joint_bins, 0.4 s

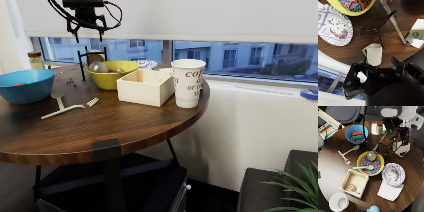R joints 10 25 24 -93 -8 124 -22, 603 359 121, 7 12 -99, -83 56 1, 88. Camera 153 -481 245, 64 64 -42, 70 -72 -2

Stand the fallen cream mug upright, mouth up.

128 132 128 130 126 130 127 255
